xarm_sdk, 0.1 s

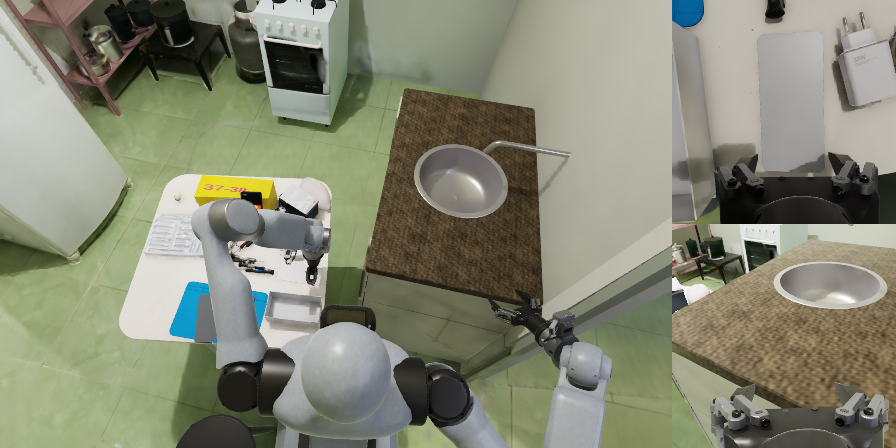R 298 -467 238, 78 27 -57, 33 -94 0, 90. L 432 110 17, 0 0 -100, 99 -13 0, 81. Camera -124 12 1311, 51 2 -86, 4 -100 0
right.set_servo_cartesian([298.0, -466.6, 237.6, -179.9, -55.4, 19.3])
right.set_gripper_position(850)
left.set_servo_cartesian([432.4, 110.4, 16.7, -180.0, -0.2, 82.4])
left.set_gripper_position(762)

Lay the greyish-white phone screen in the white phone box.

left.set_servo_cartesian([432.6, 110.4, 12.9, -180.1, -0.2, 82.4])
left.set_gripper_position(763)
